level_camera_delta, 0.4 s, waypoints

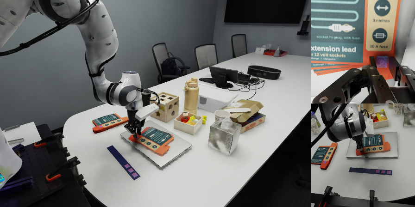R -109 574 803, 3 100 1, -63 3 -78, 27. Camera 629, -1 44 90, 100 2 0

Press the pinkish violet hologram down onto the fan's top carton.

R501487502498505498477
